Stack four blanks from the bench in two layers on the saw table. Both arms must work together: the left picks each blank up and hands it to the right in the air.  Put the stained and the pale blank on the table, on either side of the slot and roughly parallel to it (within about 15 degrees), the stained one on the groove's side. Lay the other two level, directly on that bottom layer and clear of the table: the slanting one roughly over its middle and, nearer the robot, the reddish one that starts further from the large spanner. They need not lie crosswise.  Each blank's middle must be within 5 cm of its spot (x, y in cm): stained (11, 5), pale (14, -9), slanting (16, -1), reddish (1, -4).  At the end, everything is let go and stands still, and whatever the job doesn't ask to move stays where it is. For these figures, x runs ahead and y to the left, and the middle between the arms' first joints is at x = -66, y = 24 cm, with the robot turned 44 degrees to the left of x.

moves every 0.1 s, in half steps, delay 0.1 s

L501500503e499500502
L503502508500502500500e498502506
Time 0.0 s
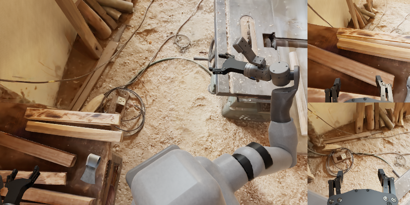C571 R567702363435557551560497580072e625707264 L382706254489557581599498514072e439710157

L510502519503506499500e494504510
L514502529504508500500e492506514
L517504539504510500500e490508520
L524504548504514500500e485510526
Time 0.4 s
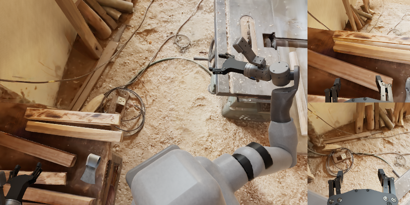C571 R567702363435557551560497580072e625707264 L384706258493556583600498510072e438711159

L529502557504518500500e481510531
L535500564506520500500e479510535
L541498570506522500500e480510539
L547498575506524502500e478510545
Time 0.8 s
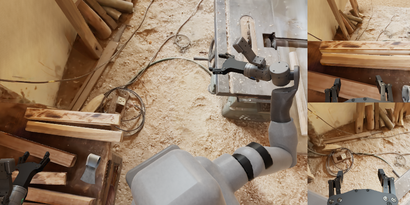C571 R567702363435557551560497580072e625707264 L391707270504553585600498497072e435712166

L554494580507526503500e477508547
L562492581507528505500e473504550
L566490583506528507500e472502553
L572488583505530509500e470498557
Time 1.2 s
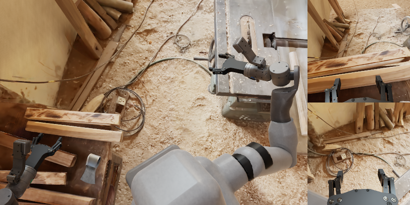C571 R567702363435557551560497580072e625707264 L403706286519550585597501478072e429714175

L577488581506532511500e470494559
L583488579506534511500e467488560
L584488575503534514500e466482562
L586490569501534518500e466478564
